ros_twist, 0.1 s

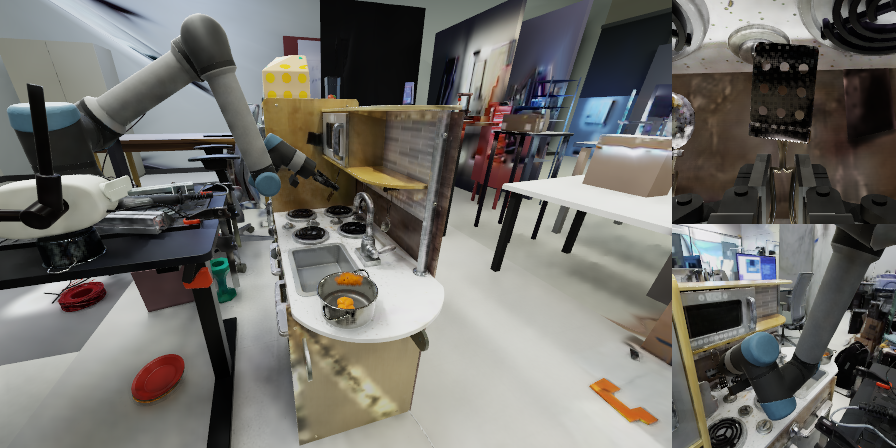R 729 163 142, 81 -3 -58, 4 100 0, 12. Camera 481 -802 405, 24 89 -39, 97 -26 0

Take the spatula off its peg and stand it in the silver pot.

twist: {linear: {x: -0.055, y: -0.017, z: 0.009}, angular: {x: 0.01, y: 0.21, z: -0.02}}
gripper: {position: 0.000}
